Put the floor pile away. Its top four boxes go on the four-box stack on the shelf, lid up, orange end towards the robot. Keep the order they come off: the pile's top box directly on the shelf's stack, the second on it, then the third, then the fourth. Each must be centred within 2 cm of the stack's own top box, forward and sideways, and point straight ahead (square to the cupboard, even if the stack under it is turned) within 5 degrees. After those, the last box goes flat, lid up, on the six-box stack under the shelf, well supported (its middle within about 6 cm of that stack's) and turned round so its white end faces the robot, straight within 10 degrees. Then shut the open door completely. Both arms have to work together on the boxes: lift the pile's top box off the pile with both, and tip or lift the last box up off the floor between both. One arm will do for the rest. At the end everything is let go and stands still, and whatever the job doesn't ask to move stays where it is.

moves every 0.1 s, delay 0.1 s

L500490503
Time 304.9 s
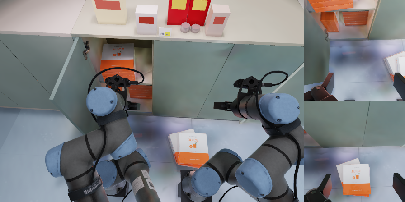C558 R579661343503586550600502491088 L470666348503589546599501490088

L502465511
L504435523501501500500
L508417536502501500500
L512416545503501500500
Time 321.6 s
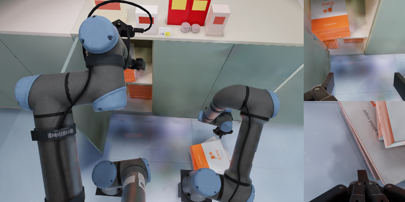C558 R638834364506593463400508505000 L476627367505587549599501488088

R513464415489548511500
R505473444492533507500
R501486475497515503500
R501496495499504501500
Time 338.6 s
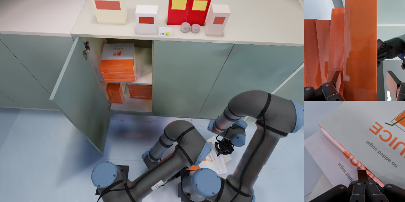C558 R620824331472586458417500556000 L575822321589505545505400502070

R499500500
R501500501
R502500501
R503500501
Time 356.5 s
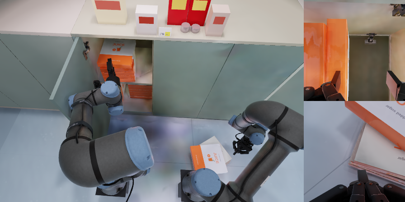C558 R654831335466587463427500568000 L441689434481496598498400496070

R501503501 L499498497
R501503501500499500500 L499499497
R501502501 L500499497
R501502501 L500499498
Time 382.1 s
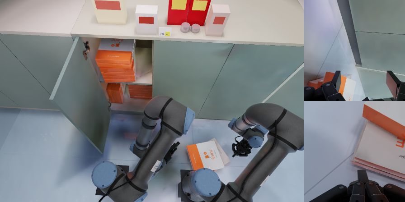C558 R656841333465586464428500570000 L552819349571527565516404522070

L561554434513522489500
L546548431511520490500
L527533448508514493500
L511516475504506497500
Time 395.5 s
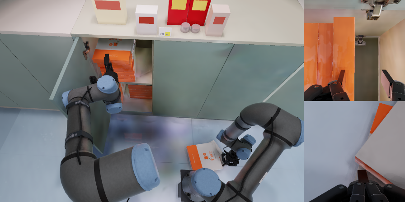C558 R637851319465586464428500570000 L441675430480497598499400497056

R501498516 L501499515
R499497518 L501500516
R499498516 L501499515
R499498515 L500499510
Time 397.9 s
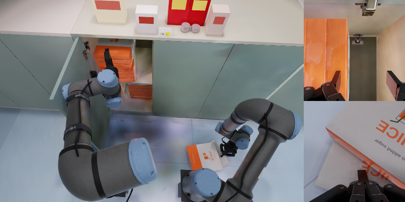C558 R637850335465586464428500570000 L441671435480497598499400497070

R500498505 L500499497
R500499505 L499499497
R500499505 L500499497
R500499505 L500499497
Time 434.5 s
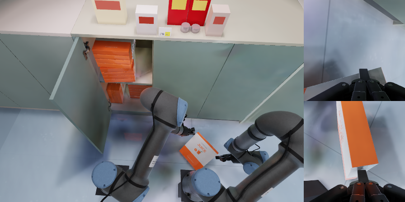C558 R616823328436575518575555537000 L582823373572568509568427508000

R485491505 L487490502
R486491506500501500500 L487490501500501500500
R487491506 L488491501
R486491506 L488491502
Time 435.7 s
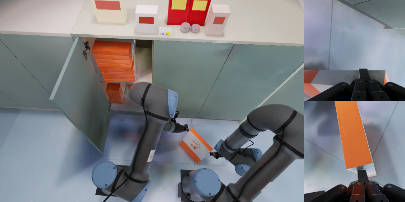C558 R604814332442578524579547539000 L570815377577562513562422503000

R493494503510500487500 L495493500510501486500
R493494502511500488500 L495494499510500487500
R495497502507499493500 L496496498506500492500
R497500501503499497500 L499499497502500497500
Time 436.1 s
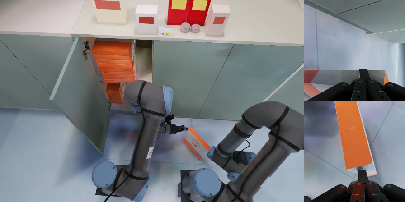C558 R602812333456583534586527544000 L568812378587545520548412492000

L500501497
L500501497
L500501497
L500501497
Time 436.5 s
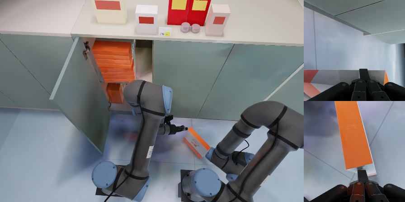C558 R602812333457583535586525544000 L568812379588544520546412491000

L501501497
L501500497
L501500497
L500500497
L500500497
L500500497
L500500497
R498502500 L501502497500501499500
R498504500501500499500 L501505497501501498500
R499506500 L500506497
R499506501 L500506497
R499504501 L500504496
R499502501 L500503497
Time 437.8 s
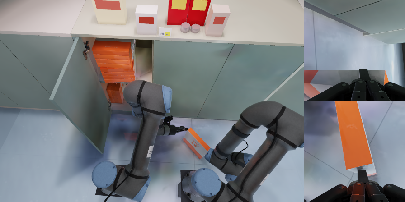C558 R602814333458584536586524544000 L568813378588542520545411489000

R502500497 L497500501
R505499493 L494500505
R511498495 L495498507497498504500
R514498501 L499497507495495508500
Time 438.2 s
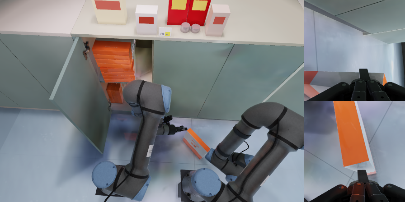C558 R603814332458584536586524545000 L567814379588543520545411490000

R515497505 L502495506494494510500
R515497505 L502495506494494509500
R514497504 L501495506494495509500
R513498503 L502495505495495508500
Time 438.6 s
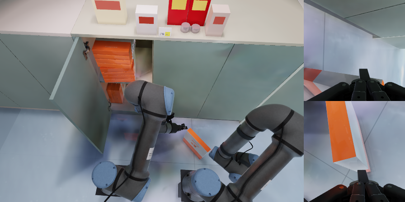C558 R608813333458584536586524545000 L567812381581554522556417500000

R510499503 L502495505496496507500
R510496504 L502493501495495508540
R511493505 L503490498494494511540
R508494504 L502492498496495508540
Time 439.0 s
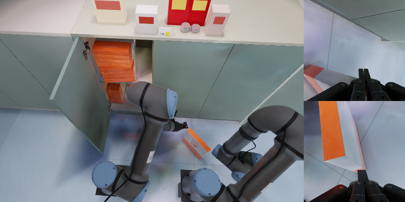C558 R612812334458584536586524545000 L568810382573564523564424509008

R508494504 L502492498495495508540
R509493504 L502491497494494509540
R512490506 L504487495492493513530
R512490506 L503487495492493513518
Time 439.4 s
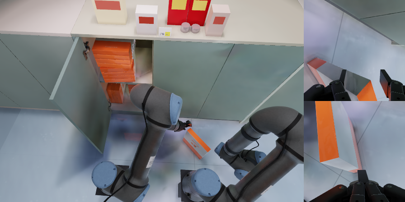C558 R616809335458584536586524545000 L569807380563574522572433519059

R508494504 L502491498495495508505
R504498501 L501495500498498503500
hold
hold
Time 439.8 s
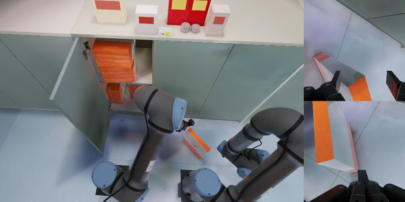C558 R618807336458584536586524545000 L570805379555581521577441526070

hold
hold
L502500496498497504500
L506500491495495509500
L506500490495495508500
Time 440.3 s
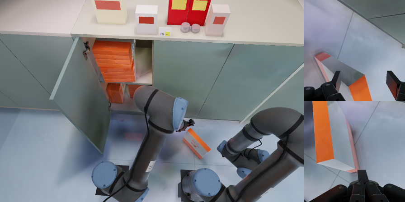C558 R618807336458584536586524545000 L570805379554582521577442527070

L506501490495495508500
L506502488494494509500
L506502489494495508500
L505502490494495508500
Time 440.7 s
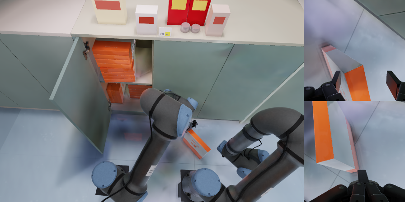C558 R618807336458584536586524545000 L573804375540590519582455537070

L506502488494495510500
L506502490495496509500
L505502489494495508500
L506502488493494509500
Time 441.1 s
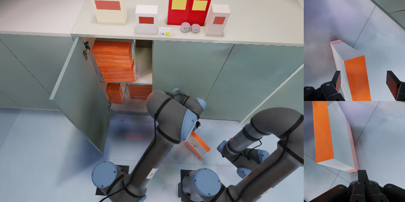C558 R618807336458584536586524545000 L575804371529594515583467544070

L506502489494495508500
L505506490497497506500
L505508491498498504500
L508511488497497505500
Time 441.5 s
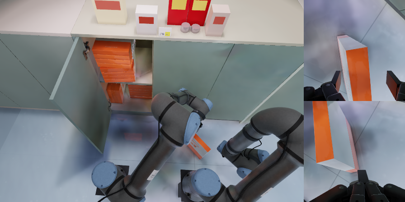C558 R618807336458584536586524545000 L577805367520597511583477551070

L508511489496497505500
L508510489496497505500
L507510489497498505500
L507510488497498505500
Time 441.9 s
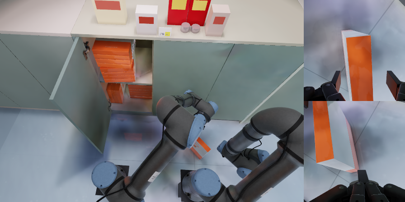C558 R618807336458584536586524545000 L580808364514599507582485554070

L507511488497497505500
L508511489497497505500
L507511489497497505500
L506512491497498504500
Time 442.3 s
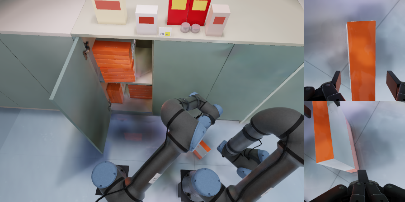C558 R618807336458584536586524545000 L582812360507600504581492558070

L504513492497498503500
L503513494498498503500
L503512494498498503500
L503511495499499503500
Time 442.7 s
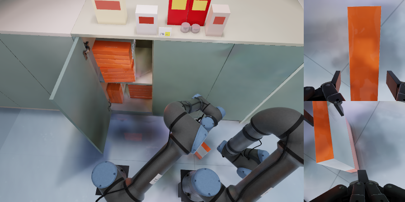C558 R618807336458584536586524545000 L584816357503600502580497560070

L502511495498499502500
L502510495
L501507496
L500504498500500501460
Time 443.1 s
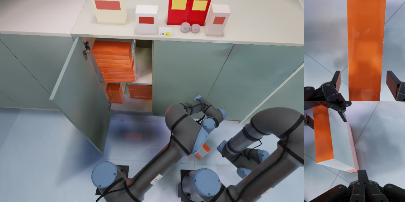C558 R618807336458584536586524545000 L585819356501600500579499561070

L500502499500500501460
L499502499500500501460
L499502499499500500460
L499502499500500500463
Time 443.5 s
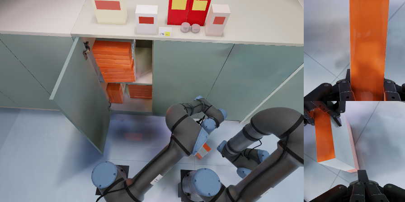C558 R618807336458584536586524545000 L585819356500600500579500561037

L499502499500500500463
L499502499500500501463
L500500500500500500490
L500500500
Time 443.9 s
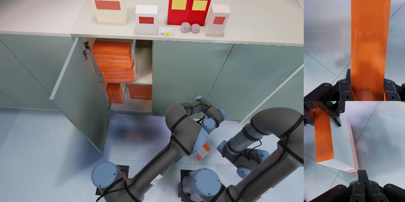C558 R618807336458584536586524545000 L585819356500600500579500561037

hold
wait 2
L500494500
L500488500
L500482500
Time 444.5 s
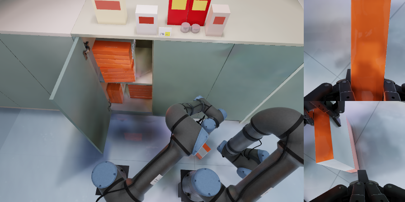C558 R618807336458584536586524545000 L585818355500600500579500561037

L500482501
L500488500
L500494500
hold
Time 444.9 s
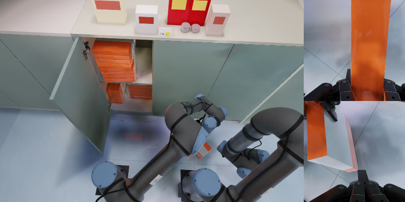C558 R618807336458584536586524545000 L585813356500600500579500561037

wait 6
L498499502
L492498506501503500490
L483495513503506500490
L472492520506509501490
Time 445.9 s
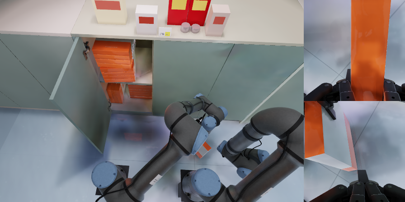C558 R618807336458584536586524545000 L583812357500600501581499559037

L463489524507511501490
L453486526509514502490
L445484526509516503490
L437482524511517505490
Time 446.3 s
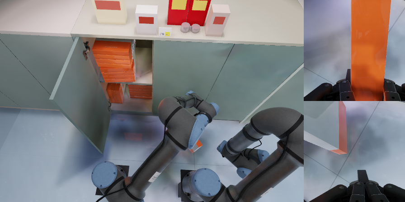C558 R618807336458584536586524545000 L569808366500600510589496546037

L430481520511517506490
L424479514511518508490
L421478509510518510490
L420478502510518511490
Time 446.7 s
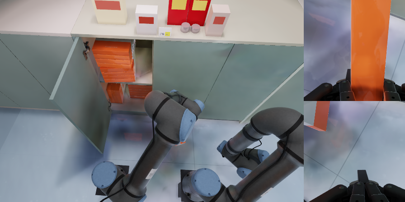C558 R618807336458584536586524545000 L543801373496597524597498524037

L420479495509517512490
L422480488508516513490
L426481483507514514490
L431483479506512513490
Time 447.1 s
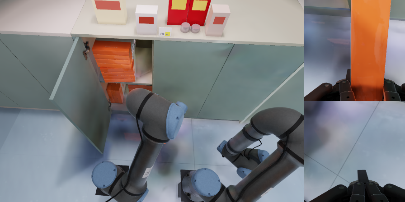C558 R618807336458584536586524545000 L514793371488592537599512503037

L439484477505511513490
L448487477503509511490
L458489480502507510490
L469493484502505507490
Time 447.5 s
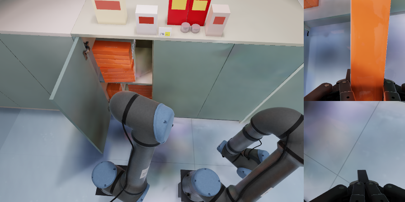C558 R618807336458584536586524545000 L492788364480587545596527491037

L481495490501503505490
L492498496
L498500500
hold
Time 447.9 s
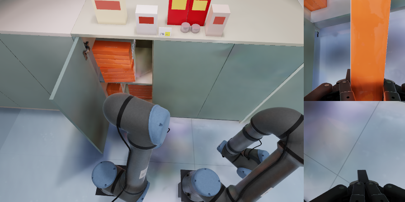C558 R618807336458584536586524545000 L486786361477585546594532488037

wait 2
L499501502501501500490
L499501505502502500490
L498501509503505500490
L498501514505507501490
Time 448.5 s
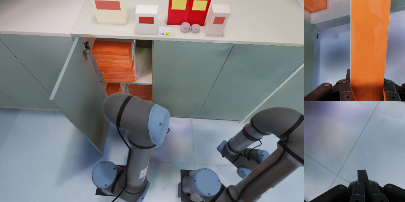C558 R618807336458584536586524545000 L485786362478585548594532487037

L496500519506510501490
L494499524508511502490
L492495528510513504490
L490492530512513506490
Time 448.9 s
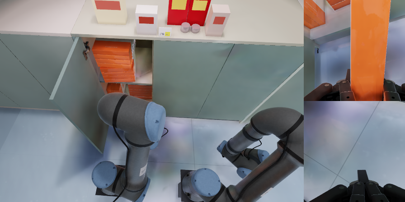C558 R618807336458584536586524545000 L484786369483580558591535478037

L488488532513514508490
L485485533514514510490
L483480533515514513490
L481476531516513515490
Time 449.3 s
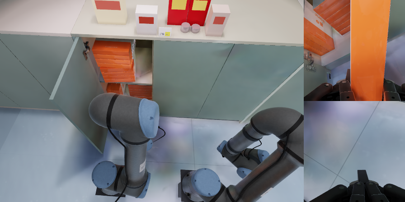C558 R618807336458584536586524545000 L480782381487567573582549470037

L480472529516511517490
L478470526516510518490
L478468523515508519490
L478468519514507519490
